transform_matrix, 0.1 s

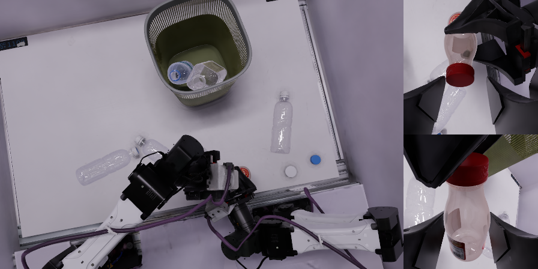R 171 -142 178, 94 23 -23, 33 -72 61, 57. L 177 -87 238, -23 -67 -71, -97 19 14, 62. Camera 226 -78 1030, 9 -1 -100, -20 -98 0
right matrix: 0.021 0.328 0.944 0.171 0.656 -0.717 0.235 -0.142 0.755 0.614 -0.230 0.178; gripper: 0.057
left matrix: -0.041 -0.972 -0.231 0.177 -0.720 0.189 -0.668 -0.087 0.693 0.139 -0.707 0.238; gripper: 0.062

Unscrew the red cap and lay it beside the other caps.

right matrix: 0.022 0.327 0.945 0.171 0.656 -0.718 0.233 -0.142 0.755 0.614 -0.230 0.178; gripper: 0.043
left matrix: -0.039 -0.980 -0.194 0.183 -0.728 0.161 -0.666 -0.089 0.684 0.115 -0.720 0.233
